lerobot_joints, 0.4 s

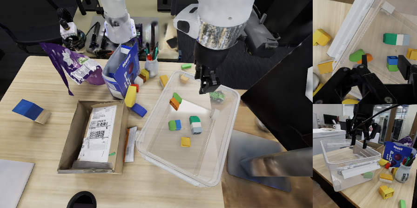R joints 19 8 14 -115 3 127 117, 498 334 190, 1 10 -100, 100 9 2, 52. Camera 753 194 554, -46 1 -89, 1 100 1
{"j1.pos": 18.8, "j2.pos": 8.3, "j3.pos": 14.0, "j4.pos": -115.0, "j5.pos": 2.8, "j6.pos": 127.5, "j7.pos": 116.5, "grip.pos": 59}

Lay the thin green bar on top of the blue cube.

{"j1.pos": 24.3, "j2.pos": -8.1, "j3.pos": 19.5, "j4.pos": -136.4, "j5.pos": 6.2, "j6.pos": 131.9, "j7.pos": 121.4, "grip.pos": 53}
